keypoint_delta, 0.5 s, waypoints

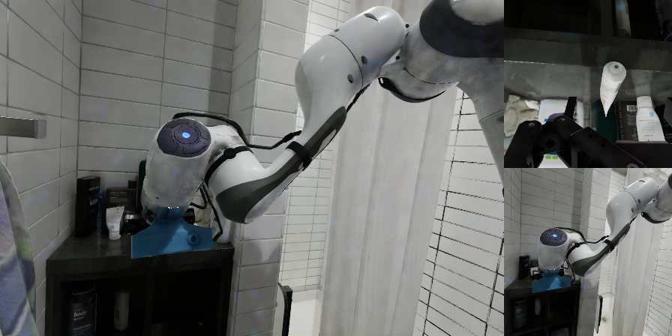R -207 228 560, -33 68 65, -89 1 -46, 86. Camera 585, 1 9 100, 100 -9 0

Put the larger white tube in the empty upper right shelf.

R471549550489502492515501508
